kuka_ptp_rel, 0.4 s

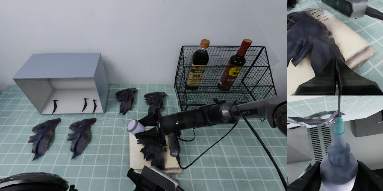R joints 20 119 -58 97 68 41, 293 43 118, -6 97 -23, -99 -2 14, 43. L joints -82 115 -29 -51 -56 2, 195 -18 32, 73 -46 -51, -52 -85 2, 0. Camera 26 38 561, 69 -2 -72, -2 -100 1

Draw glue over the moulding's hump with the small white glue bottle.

R: PTP_REL {A1 -1.67, A2 -8.90, A3 -0.40, A4 -11.35, A5 -7.98, A6 -2.75}
R: GRIP(37.0)
L: PTP_REL {A1 0.15, A2 -0.13, A3 -0.12, A4 0.31, A5 -0.27, A6 -0.13}
